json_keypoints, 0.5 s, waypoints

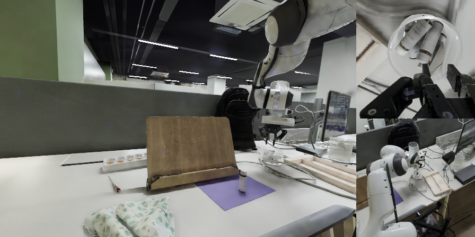R 587 -503 112, 15 -17 -97, 80 60 2, 31. Camera 51 311 305, 92 -39 -10, -38 -92 5
{"arm": {"points": [568.5, -482.5, 228.8, 566.5, -518.1, 111.3, 607.6, -487.2, 112.6]}}

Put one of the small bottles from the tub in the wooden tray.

{"arm": {"points": [563.8, -486.5, 234.6, 559.1, -526.0, 118.6, 608.0, -513.0, 123.3]}}
